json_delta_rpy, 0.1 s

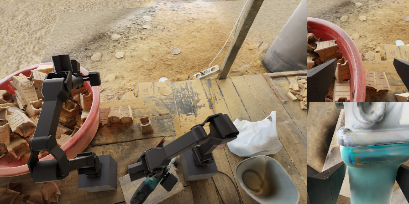R -47 -39 203, 1 -4 -100, -74 -68 2, 61. L 355 262 459, 77 0 -64, 0 -100 0, 86. Camera -192 -24 1009, 56 -4 -83, -10 -99 -2

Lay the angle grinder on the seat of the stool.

{"right": {"position": {"x": -10.7, "y": -1.1, "z": -6.6}, "rotation": {"roll": 0.2, "pitch": -0.2, "yaw": -2.7}, "grip": 0.24}}
